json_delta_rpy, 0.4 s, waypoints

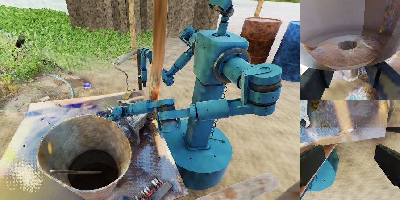R 384 -422 132, 1 -1 -100, 1 -100 1, 72. L 746 150 33, 58 7 -81, -81 1 -58, 37. Camera 476 858 835, -9 -82 -56, -99 11 0

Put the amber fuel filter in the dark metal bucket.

{"right": {"position": {"x": 0.1, "y": 0.1, "z": 0.2}}, "left": {"position": {"x": 1.2, "y": -0.4, "z": 1.6}, "rotation": {"roll": -0.1, "pitch": -0.2, "yaw": 0.1}, "grip": 0.00}}
